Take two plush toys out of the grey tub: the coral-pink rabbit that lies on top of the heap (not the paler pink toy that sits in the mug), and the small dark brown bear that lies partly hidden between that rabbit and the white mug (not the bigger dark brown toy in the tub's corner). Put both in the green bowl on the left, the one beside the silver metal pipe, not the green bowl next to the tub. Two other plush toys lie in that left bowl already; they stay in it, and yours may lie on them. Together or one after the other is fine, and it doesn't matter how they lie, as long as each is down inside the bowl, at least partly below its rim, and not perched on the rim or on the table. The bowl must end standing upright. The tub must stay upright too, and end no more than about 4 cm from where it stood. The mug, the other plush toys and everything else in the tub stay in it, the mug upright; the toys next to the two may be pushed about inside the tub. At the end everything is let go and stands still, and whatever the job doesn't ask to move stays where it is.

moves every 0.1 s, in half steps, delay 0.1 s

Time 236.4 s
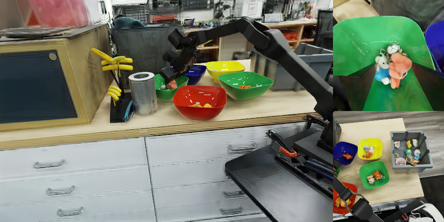C529 R501578462456580541563495577067

R526416474
R547410476
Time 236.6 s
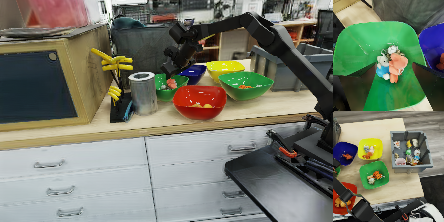C529 R503571461456580541563495577067

R560416481
R584442496497514500500
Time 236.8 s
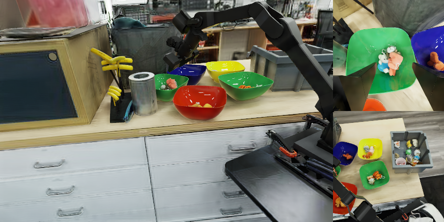C529 R507561458456579542564495577067

R597462504494526499500
R618478513493532497500
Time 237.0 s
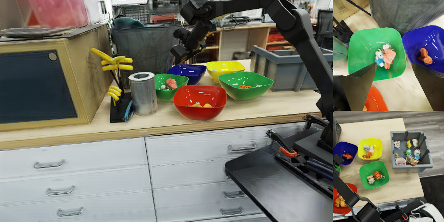C529 R516555458458580543567496574067

R635482519493532497500
R643482520493530497500
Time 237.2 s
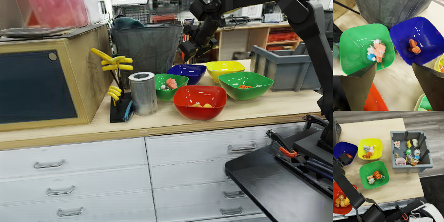C529 R528553460464581546575497566067

R643482520494530499500
R642482518494532499500
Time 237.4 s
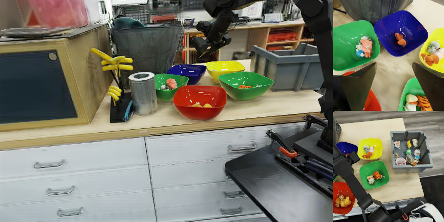C529 R543550462469582548582497557067

R641482521494532499500
R640480519493532497500
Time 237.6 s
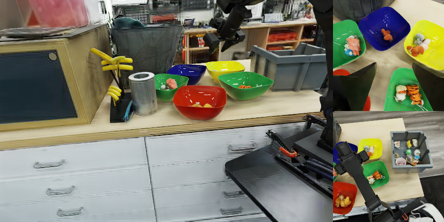C529 R557548464475583550588498548067

R642480518493530497500
R642480518494530499500
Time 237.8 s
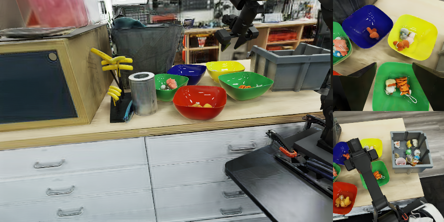C529 R571546466481585550593498537067

R640478519496532498500
R636484517493534497500
